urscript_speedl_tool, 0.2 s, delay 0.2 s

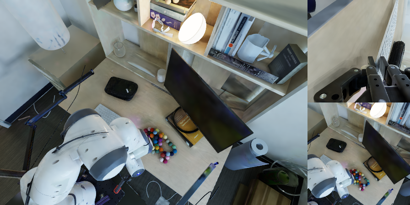R -232 1065 317, -46 47 76, -24 -88 40, 13. Camera 1076, 0 89 45, 100 0 0

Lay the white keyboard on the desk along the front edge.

speedl(in_tool([0.000, 0.000, 0.000, 0.00, 0.00, 0.00]), a=5)
rq_move(255)
